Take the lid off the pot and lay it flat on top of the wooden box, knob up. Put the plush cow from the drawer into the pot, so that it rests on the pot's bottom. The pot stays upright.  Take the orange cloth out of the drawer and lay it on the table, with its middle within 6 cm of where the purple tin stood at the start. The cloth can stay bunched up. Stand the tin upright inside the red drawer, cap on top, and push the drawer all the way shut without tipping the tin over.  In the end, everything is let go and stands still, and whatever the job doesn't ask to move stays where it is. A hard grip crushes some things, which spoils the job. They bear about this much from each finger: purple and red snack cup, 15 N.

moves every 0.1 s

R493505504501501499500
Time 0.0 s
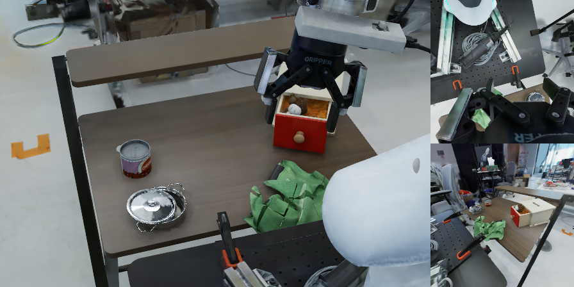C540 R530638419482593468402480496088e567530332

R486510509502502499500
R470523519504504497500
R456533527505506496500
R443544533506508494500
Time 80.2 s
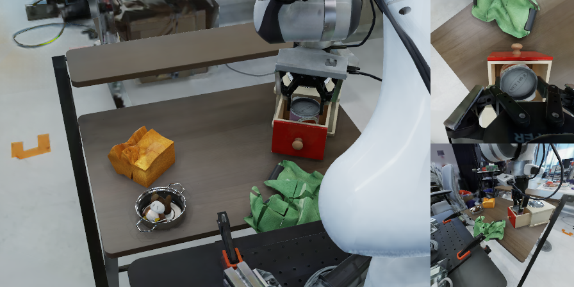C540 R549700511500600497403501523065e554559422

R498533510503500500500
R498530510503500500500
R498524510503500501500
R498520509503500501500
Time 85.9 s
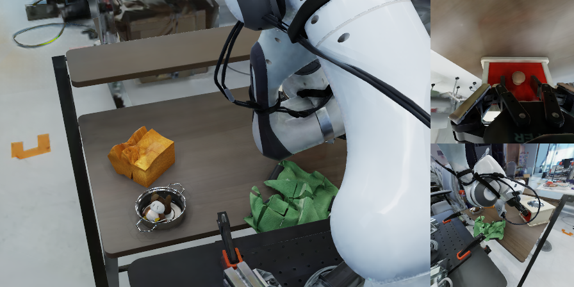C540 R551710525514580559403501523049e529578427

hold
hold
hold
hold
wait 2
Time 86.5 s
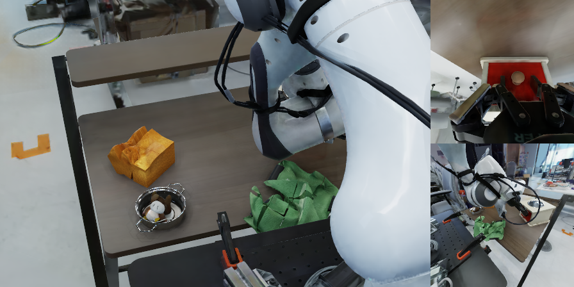C540 R551710526514580559403500523049e529578427

R498499490496500501539
R496496480492500502539
R492486464484499504536
R487474450477499507527
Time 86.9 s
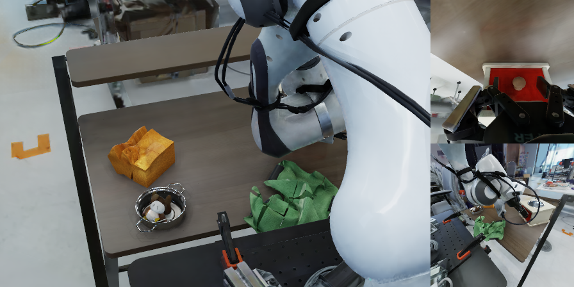C540 R551712522514584552403502524075e532575426

R486453449473499508517
R488435452472498509508
R490430460475497508500
R492434465479496507500
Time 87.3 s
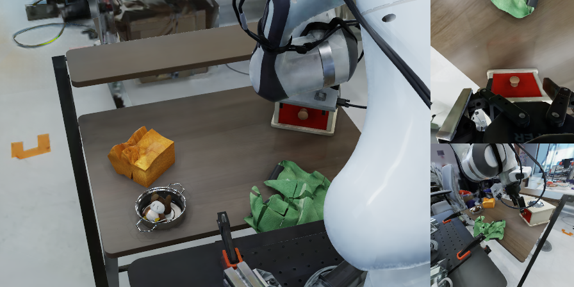C540 R549698514508596528404500527088e544557419

R494450469484496505500
R493466472487496504500
R493480475490496503500
R493487480492496502500
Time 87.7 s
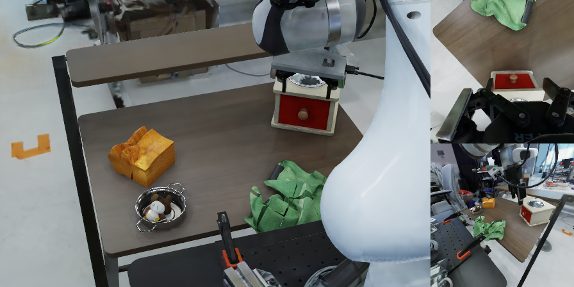C540 R549687509505599516403501526088e551548412

R493491484495497502500
R494491488496497502500
R494493490497497502500
R495493491498498502500
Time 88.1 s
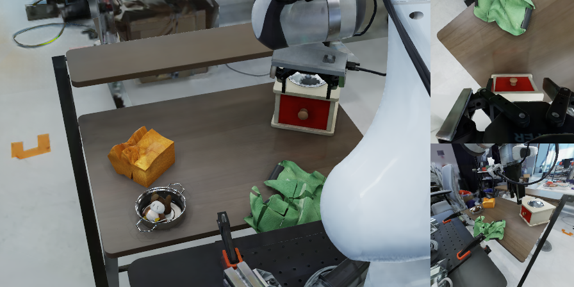C540 R548686508504599513403501525088e551547411

R495494492498498502500
R495494492499498502500
R495494493499498502500
R495494493499497502500
